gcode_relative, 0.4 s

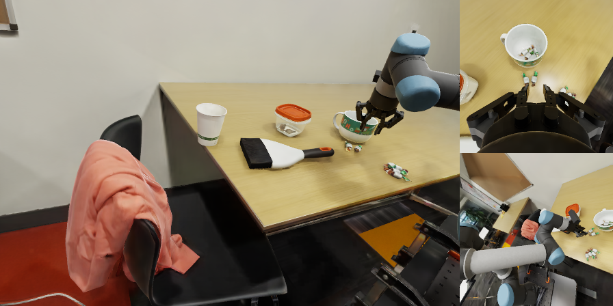R 480 -367 107, 13 -38 -91, -90 -43 4, 33. Camera 191 536 421, 60 -61 -51, -63 -76 16

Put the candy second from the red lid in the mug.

G91 G1 X9.7 Y-14.0 Z-15.9 A-7.8 B-3.0 C-12.9 S33.0
